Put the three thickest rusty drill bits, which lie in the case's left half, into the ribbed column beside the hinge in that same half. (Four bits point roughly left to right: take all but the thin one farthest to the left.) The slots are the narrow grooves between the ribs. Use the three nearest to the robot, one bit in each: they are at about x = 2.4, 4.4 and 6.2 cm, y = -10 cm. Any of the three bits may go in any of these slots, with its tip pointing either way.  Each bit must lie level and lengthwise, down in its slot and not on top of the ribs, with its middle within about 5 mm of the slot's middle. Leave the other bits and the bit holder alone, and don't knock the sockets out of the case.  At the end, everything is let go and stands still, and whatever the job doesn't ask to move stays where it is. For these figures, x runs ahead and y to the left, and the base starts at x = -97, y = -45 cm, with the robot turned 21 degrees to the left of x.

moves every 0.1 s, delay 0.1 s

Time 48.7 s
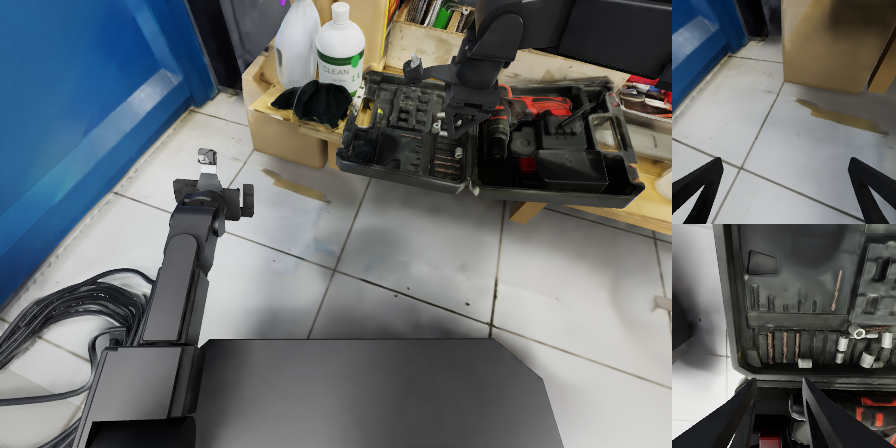C560 R552592352500600500519500598034e605520301 L440628349491553584599515501099e435605231

hold
hold
hold
hold
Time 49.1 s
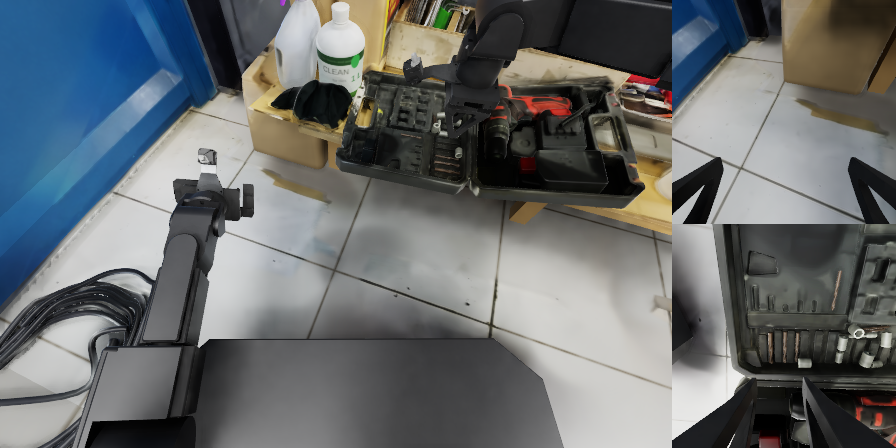C560 R552592352500600500519500598034e605520301 L440628349491553584599515501099e435605231

hold
hold
hold
hold
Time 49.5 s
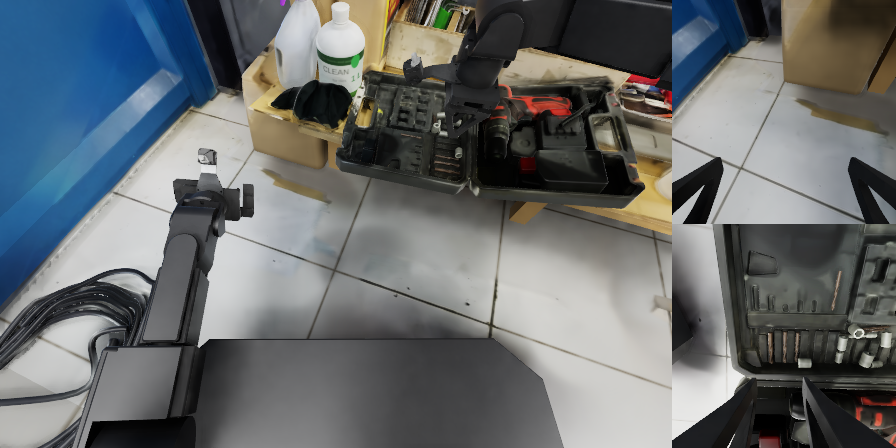C560 R552592352500600500519500598034e605520301 L440628349491553584599515501099e435605231

hold
hold
hold
hold
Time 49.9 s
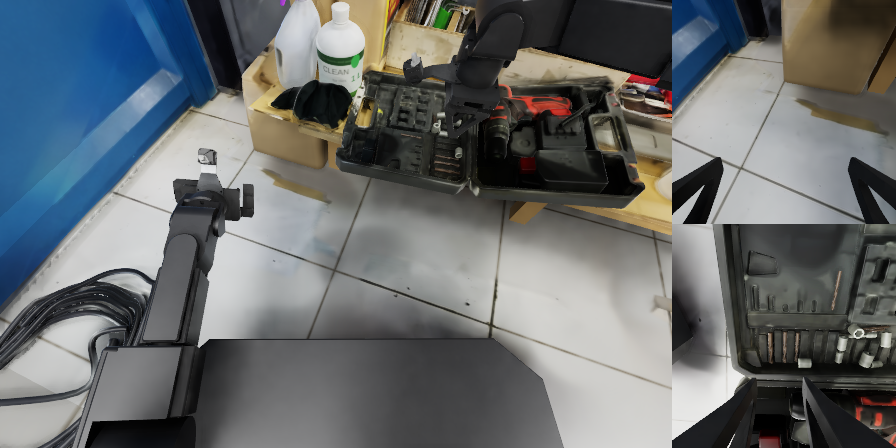C560 R552592352500600500519500598034e605520301 L440628349491553584599515501099e435605231

done
